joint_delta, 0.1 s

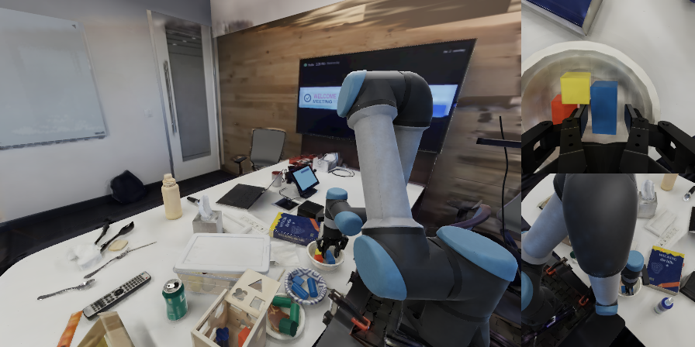R joints -230 -50 139 -179 -92 -6, 339 -211 47, -3 -3 -100, -69 -72 4, 43. Camera 100 526 684, 61 -71 -36, -75 -66 1

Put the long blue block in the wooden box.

R502497500503500502460
